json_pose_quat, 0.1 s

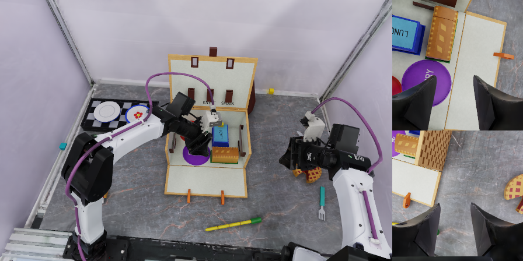R 301 -293 185, 59 38 -71, 31 -92 -24, 46. L 349 -21 134, 5 -76 -65, -96 -22 19, 53. Camera -83 -12 884, 55 3 -83, 8 -100 2
{"right": {"position": [0.301, -0.293, 0.185], "rotation": [0.170, -0.918, -0.105, -0.343], "gripper": 0.046}, "left": {"position": [0.349, -0.021, 0.134], "rotation": [0.323, 0.735, -0.534, 0.267], "gripper": 0.053}}

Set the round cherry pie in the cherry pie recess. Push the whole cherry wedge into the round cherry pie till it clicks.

{"right": {"position": [0.307, -0.323, 0.167], "rotation": [0.142, -0.917, -0.129, -0.350]}, "left": {"position": [0.342, 0.004, 0.162], "rotation": [0.301, 0.771, -0.502, 0.251], "gripper": 0.052}}
